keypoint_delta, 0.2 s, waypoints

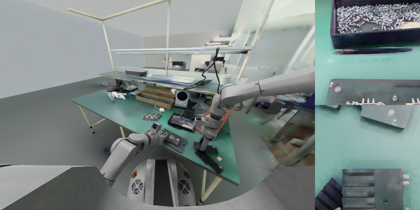R 303 545 390, -9 99 -4, 33 7 94, 55. L 56 540 488, 49 55 67, 81 0 -59, 14. Base. Camera 582, 0 50 87, 100 0 0

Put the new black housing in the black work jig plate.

R487488505515503541489497465 L484495509483498514506498496 B500500500
